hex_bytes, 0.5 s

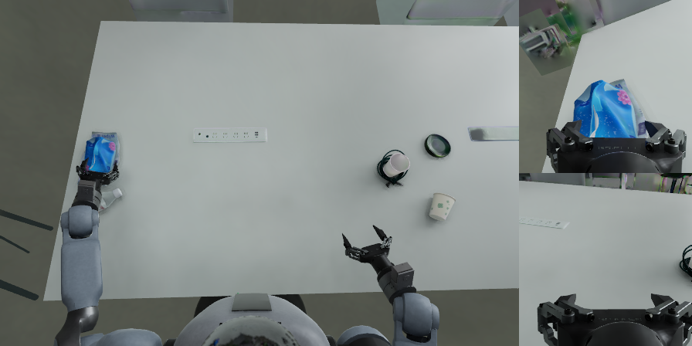R 339 959 156, -20 58 79, 97 -1 25, 103. L -558 1045 422, -16 49 86, 94 35 -3, 90. Camera 1090, 2 94 34, 100 -3 0

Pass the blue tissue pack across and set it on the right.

8008008008008008000008047FE8787FB805806496
